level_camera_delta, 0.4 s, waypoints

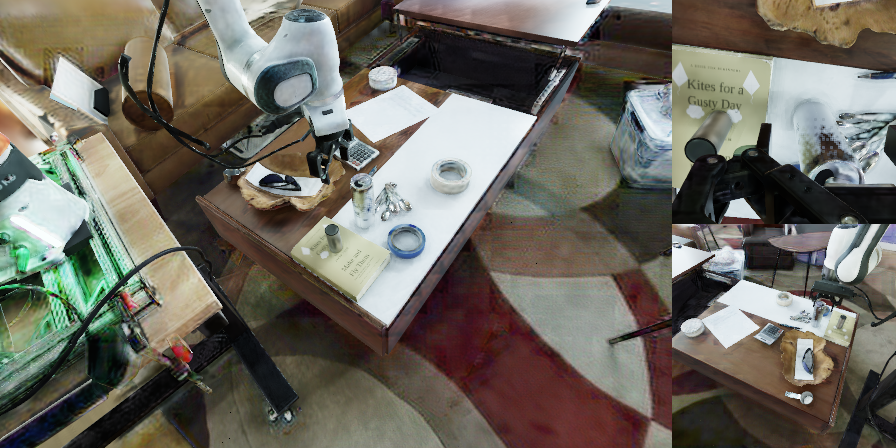R -69 567 600, 2 100 0, 54 -1 84, 82. Camera 746, -9 79 61, 99 12 0

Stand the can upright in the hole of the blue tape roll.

R559486477499505501499
